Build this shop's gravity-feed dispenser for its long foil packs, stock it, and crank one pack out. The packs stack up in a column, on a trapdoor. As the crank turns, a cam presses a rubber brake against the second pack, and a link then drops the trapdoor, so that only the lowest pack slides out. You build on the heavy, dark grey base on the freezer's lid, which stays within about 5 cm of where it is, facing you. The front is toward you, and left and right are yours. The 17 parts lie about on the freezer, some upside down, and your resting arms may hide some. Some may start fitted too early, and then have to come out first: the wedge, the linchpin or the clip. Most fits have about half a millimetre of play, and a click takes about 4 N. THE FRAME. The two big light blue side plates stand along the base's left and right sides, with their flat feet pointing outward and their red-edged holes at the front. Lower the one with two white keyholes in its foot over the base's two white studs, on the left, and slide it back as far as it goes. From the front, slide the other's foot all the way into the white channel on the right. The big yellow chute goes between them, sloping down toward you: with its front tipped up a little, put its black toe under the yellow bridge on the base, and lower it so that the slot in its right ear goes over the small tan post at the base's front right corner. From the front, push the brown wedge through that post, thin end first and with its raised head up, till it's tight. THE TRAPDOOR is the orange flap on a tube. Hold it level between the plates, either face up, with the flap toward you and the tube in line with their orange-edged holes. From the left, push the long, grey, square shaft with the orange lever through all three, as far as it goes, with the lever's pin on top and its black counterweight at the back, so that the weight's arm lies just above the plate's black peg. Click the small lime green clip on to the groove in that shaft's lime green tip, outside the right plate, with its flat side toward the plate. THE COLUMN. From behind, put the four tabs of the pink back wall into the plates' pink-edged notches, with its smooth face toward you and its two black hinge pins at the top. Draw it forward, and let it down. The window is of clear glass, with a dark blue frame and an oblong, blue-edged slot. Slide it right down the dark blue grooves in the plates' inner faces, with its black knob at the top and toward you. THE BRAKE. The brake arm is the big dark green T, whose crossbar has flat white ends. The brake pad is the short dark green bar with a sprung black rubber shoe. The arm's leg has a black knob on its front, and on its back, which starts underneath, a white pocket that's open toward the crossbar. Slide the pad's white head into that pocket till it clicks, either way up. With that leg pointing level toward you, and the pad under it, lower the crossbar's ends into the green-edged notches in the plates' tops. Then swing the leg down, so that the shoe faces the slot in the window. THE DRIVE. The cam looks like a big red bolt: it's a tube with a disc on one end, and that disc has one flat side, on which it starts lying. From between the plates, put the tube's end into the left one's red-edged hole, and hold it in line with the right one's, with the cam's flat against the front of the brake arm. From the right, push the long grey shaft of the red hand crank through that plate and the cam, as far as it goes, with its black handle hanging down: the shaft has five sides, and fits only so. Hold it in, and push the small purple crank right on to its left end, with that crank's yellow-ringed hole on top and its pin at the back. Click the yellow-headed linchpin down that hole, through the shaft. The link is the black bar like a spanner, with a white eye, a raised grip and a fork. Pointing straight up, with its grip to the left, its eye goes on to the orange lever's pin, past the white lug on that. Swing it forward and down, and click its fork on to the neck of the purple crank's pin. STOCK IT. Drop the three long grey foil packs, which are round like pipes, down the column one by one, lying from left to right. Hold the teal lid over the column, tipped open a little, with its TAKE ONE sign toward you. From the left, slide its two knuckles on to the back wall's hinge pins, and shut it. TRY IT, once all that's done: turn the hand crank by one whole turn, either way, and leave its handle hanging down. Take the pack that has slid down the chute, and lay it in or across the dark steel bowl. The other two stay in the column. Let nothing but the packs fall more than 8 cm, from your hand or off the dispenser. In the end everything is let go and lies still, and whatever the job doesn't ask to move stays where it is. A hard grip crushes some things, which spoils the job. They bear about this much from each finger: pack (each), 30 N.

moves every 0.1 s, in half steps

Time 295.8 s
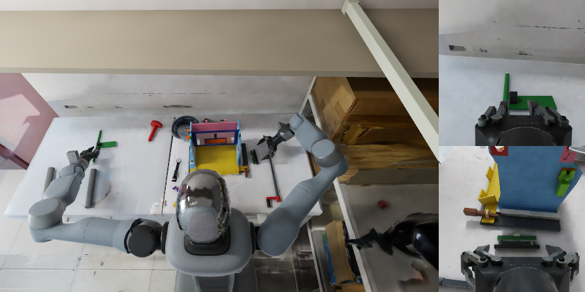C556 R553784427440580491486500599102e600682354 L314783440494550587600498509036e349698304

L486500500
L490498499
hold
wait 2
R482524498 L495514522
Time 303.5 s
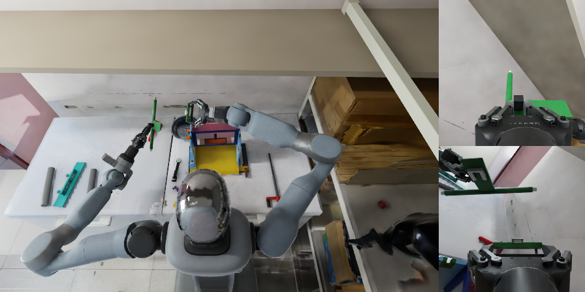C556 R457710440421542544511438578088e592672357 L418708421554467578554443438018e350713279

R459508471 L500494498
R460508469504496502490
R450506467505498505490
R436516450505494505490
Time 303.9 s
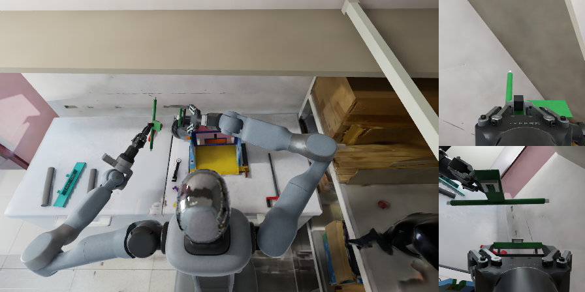C556 R446712433419538544512436576088e589675360 L419707421553466577554443438018e350713279

R462510469
R464510469504498502490e488520517
R456506468505498505490e483524520
R449512455503494504490
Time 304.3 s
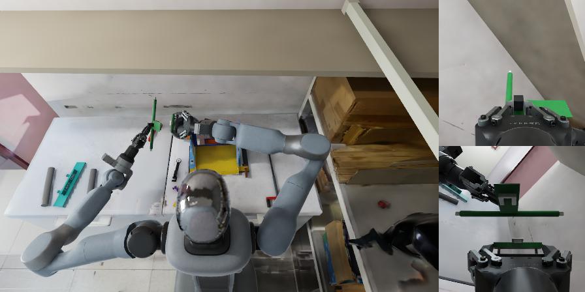C556 R438714426417534544512434574088e586678363 L418707421553466577554443438018e350713278

R462508469
R478504483
R479494487
R481488492
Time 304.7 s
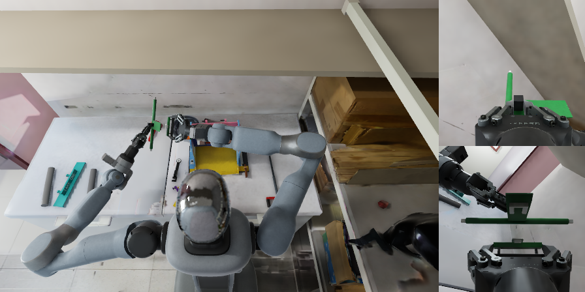C556 R434714423417534544512434574088e583679365 L418707421553466577554443438018e350713278

R477486491
R486490496e493506505
R490490499e495508505
R490494499
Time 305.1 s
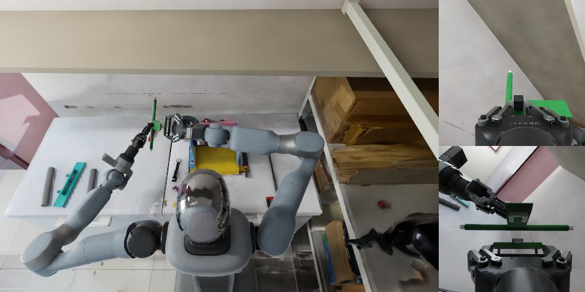C556 R431712422417533544512433574088e581679366 L418707421553466577554443438018e350713278

R486492496
R487492494
R486492496
R488490498
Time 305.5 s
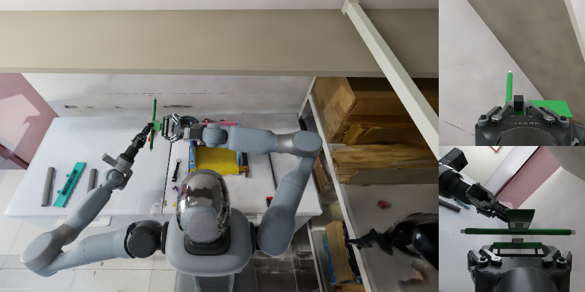C556 R429712421416534543511434574088e579679367 L418707421553466577554443438018e350713278

R494492499
R498494502
R498496502
hold
hold
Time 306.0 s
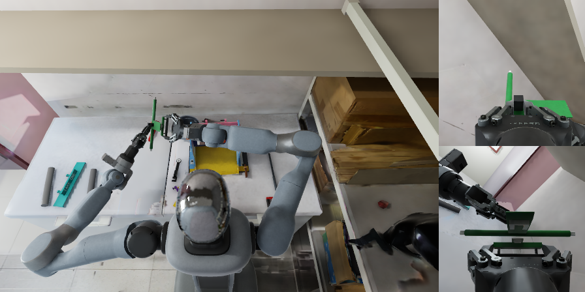C556 R428711421416534543512433574088e579678367 L418707421553466577554443438018e350713278

hold
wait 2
R496496498500502498490
R493494495501506496490
R491492495
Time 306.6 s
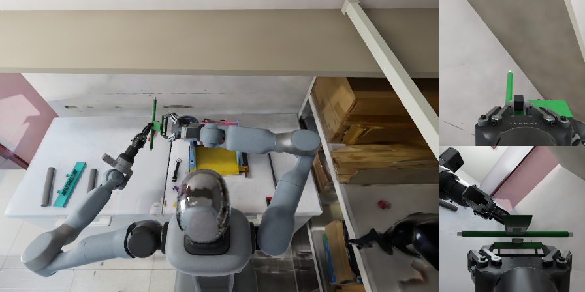C556 R428710421418535546513433573088e578677368 L418707421553466577554443438018e350713278

R489494491499502496490
R493494493499506494490e480462496
R491490493501504494490e481456494
R495496495
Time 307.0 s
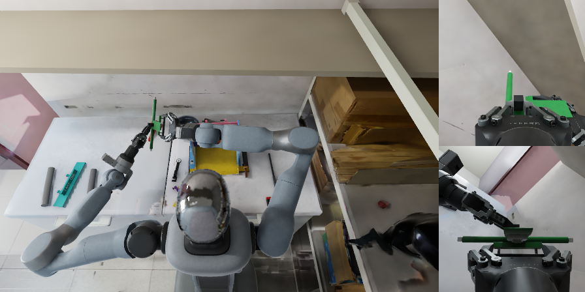C556 R426708419420537548513433573088e574671367 L418707421553466577554443438018e350713278

R496502498
R496500498
R494500497e491474493
R493498495e489470491
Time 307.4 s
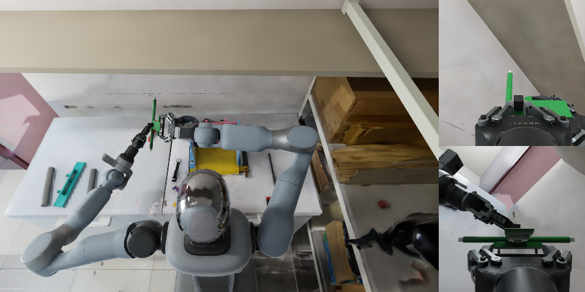C556 R425708419421539548512433574088e573669367 L418707421553466577554443438018e350713278

R493494495
R493496495
R500500500 L502504500
L502504500
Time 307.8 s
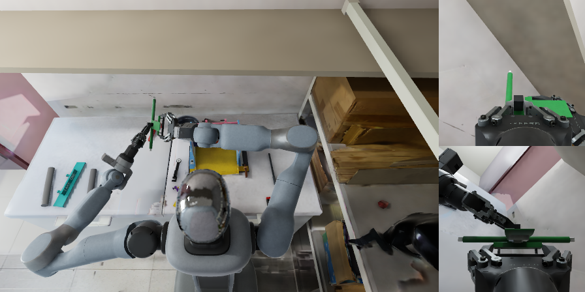C556 R425708419421538548512433573088e572667366 L418707421553466578554443438018e350713278

hold
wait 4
R501498496
R501496494
R503496492
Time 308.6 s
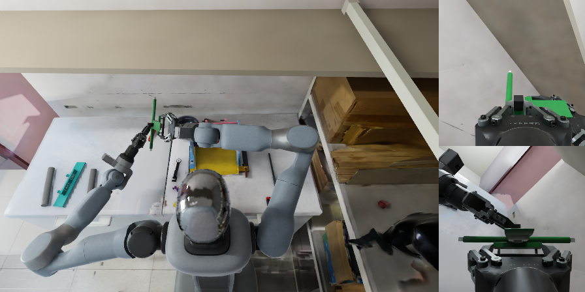C556 R425708419421539548512433573088e572666366 L418707421553466577554443438018e350713279

R503494492e499478490
R503490490e500472486
R505488491
R505490489
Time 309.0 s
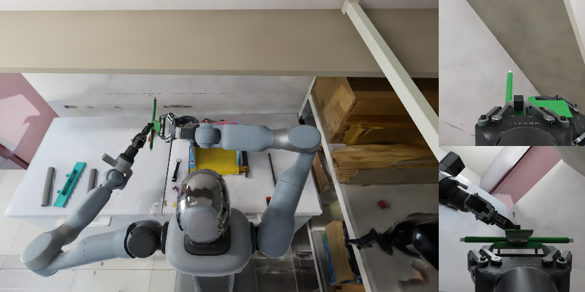C556 R427707418421539548512433574088e573663364 L418707421553466577554443438018e350713279

R505488489
R507488489
R507488489e504478484
R505488489e504476484
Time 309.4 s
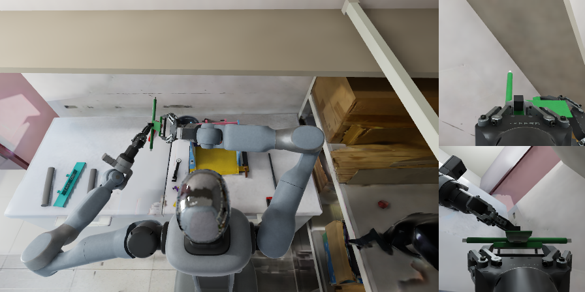C556 R428705416421539548512434574088e575661362 L419707421554466577553443437018e350713279

R507488489
R505488489
R505488489 L494502503
R503488488 L491504505
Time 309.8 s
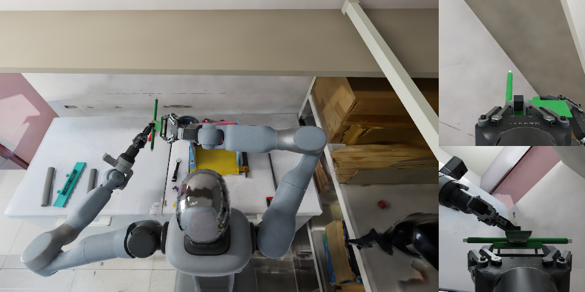C556 R430705415421539548512433574088e576660360 L420706420555465576553444436018e350713279

R503488488e502480486 L489506507
R500500500 L487506508
R500500500500500500490 L485508508
L483508508
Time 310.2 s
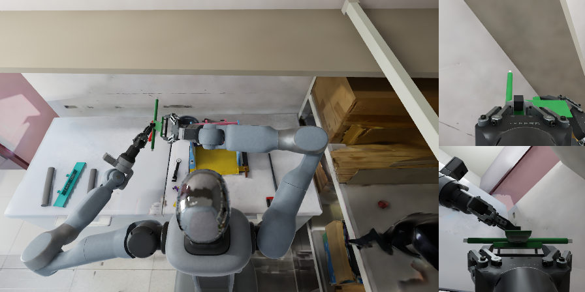C556 R430705415421539548512434574088e576658359 L421706420555465576552444436018e350713279

L485508508
L485506508
L483506508
R496500501 L483506508
R493504505 L483506508
R493506507 L485506506
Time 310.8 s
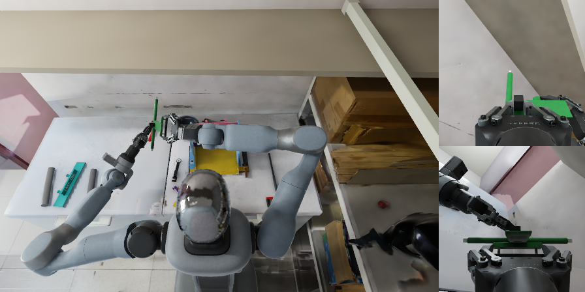C556 R429705415421539548512434574088e575658360 L420706421555466576553444437018e350713279

R493508509 L487504504
R495506505 L492504503
R500504502 L496502501
hold
